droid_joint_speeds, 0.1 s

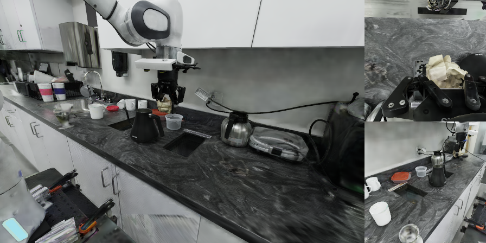R joints -20 -13 -2 -133 -1 119 -25, 436 -177 212, -1 0 -100, -3 100 0, 60. Camera 12 -497 362, 81 47 -34, 52 -85 7

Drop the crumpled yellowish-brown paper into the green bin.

[0.14, -0.16, 0.11, -0.10, 0.03, -0.05, 0.04, 0.32]
